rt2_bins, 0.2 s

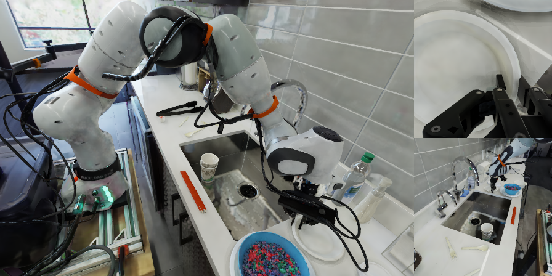R 565 -355 183, 5 -6 -100, -53 84 -8, 20. Camera 105 -601 774, 35 76 -55, 92 -39 5

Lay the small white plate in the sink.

0 128 129 135 123 125 128 254
